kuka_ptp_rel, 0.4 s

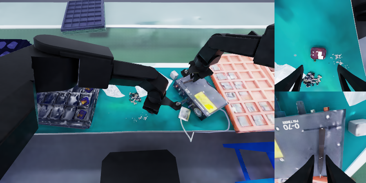R joints -69 35 100 -59 -11 62 14, 589 -297 79, -1 -1 -100, 94 33 -1, 21. L joints 64 -2 -109 74 51 -33 -60, 449 -66 66, 0 0 -100, -88 47 0, 63. Torso joints 11. Base. Camera 221 22 603, 50 -3 -87, -5 -100 1

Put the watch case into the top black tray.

R: PTP_REL {A1 -0.98, A2 0.63, A3 -0.49, A4 -1.46, A5 -1.55, A6 1.15, A7 1.71}
R: GRIP(21.9)
L: PTP_REL {A1 -2.27, A2 0.50, A3 0.16, A4 -2.47, A5 -2.60, A6 -1.12, A7 0.75}
L: GRIP(63.1)
